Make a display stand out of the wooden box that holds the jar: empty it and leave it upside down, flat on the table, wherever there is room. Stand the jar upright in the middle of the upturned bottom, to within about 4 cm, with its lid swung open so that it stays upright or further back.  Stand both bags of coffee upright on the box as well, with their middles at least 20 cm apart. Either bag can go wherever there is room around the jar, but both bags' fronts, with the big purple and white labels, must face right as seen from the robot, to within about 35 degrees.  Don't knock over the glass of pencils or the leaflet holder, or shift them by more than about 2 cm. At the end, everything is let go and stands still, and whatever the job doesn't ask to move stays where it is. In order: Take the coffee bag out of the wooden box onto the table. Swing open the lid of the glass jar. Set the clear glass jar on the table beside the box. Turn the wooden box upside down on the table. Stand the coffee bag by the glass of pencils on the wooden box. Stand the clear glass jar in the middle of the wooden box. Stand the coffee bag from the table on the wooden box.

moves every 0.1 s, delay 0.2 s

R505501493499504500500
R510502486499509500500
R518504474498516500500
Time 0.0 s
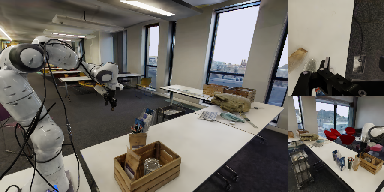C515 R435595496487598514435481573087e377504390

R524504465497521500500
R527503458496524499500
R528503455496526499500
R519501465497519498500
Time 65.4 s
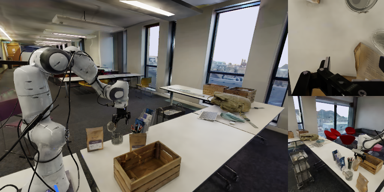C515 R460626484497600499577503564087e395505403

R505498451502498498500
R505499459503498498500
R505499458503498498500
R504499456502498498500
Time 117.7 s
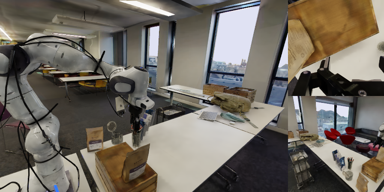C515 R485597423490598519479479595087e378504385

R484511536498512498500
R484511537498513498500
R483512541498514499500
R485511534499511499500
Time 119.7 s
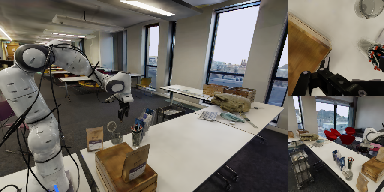C515 R466609479498599511532490594087e383504397

R494515537497511499500
R494518538497511499500
R493520541496512499500
R494517534497510499500
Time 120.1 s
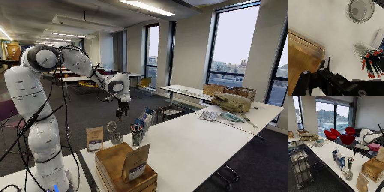C515 R463612490498600509542492591087e388504402

R495521535497510499500
R495524536497511499500
R494528539497511499500
R494524533497509499500
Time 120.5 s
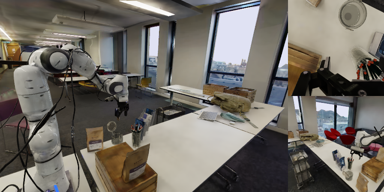C515 R460617500499600507550495586087e394505408

R494528532497509500500
R495532532497509499500
R495536535498510499500
R496531529498508499500
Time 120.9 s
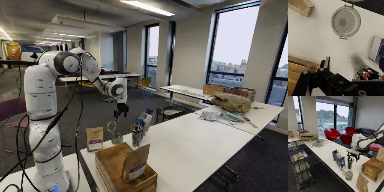C515 R457623509499600504558497581087e401508414

R495533527498507499500
R497531524498506499500
R497530522499506498500
R498528520499505498500
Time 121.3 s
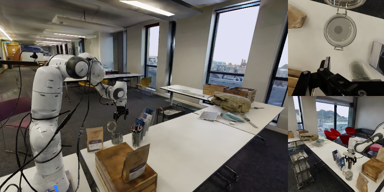C515 R455632517499600502564499577087e408512421

R499524517499504498500
R500517512499503498500
R501514509499503498500
R502513508499503498500
